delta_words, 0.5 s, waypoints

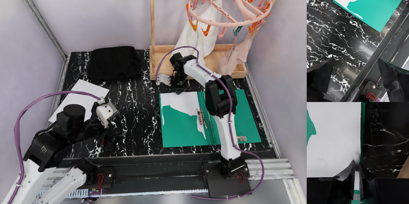R 128 871 537, -25 97 -3, -6 1 100, 8. L -153 644 242, 65 57 50, 61 -1 -79, 91. Camera 899, -1 88 48, 100 1 0

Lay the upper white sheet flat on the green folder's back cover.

R right 3 down 8 near 5 tipaway 0 close 8 L right 0 tipaway 0 open 1
